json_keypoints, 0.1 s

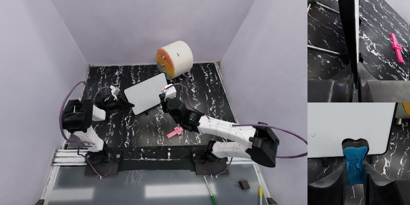R 272 -43 201, 88 35 -31, 40 -91 8, 19. L 307 158 94, 39 -92 -9, -76 -37 54, 4. Camera -124 16 851, 51 0 -86, -1 -100 0
{"right": {"points": [165.8, -85.4, 238.3, 263.7, -25.0, 199.1, 279.3, -60.9, 202.3]}, "left": {"points": [261.1, 267.9, 104.3, 298.2, 153.2, 100.5, 316.6, 162.1, 87.4]}}

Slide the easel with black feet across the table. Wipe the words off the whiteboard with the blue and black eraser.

{"right": {"points": [166.1, -85.8, 238.2, 266.2, -30.5, 199.2, 277.3, -55.9, 201.6]}, "left": {"points": [258.9, 269.3, 102.9, 296.7, 155.1, 97.5, 311.8, 162.3, 86.6]}}
